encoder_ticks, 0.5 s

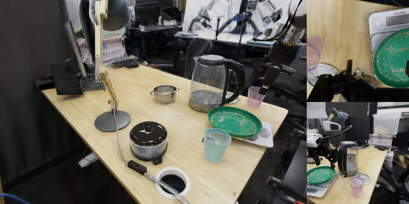R joints -8 -10 -15 -166 8 162 -41, 347 -134 147, 12 3 -99, -17 99 1, 84. Camera 209 526 406, 66 -58 -49, -67 -74 -2
1958,1933,1879,160,2134,3887,1582,84

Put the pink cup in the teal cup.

1963,2039,1800,245,2277,3918,1424,85
